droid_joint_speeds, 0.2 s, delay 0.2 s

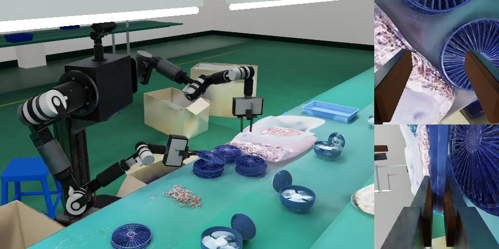R joints 116 -92 -123 -97 24 45 81, 490 26 103, 68 68 -27, -19 -19 -96, 6. L joints -160 -104 128 -44 -33 108 25, 680 220 178, 0 0 -100, -90 -44 0, 38. Camera 1029 -1616 879, -32 88 -34, 94 34 0

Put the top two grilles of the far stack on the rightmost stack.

[0.08, -0.09, 0.07, -0.02, -0.04, 0.55, 0.02, 0.71, 0.00, 0.00, 0.00, 0.00, 0.00, 0.00, 0.00, 1.00]
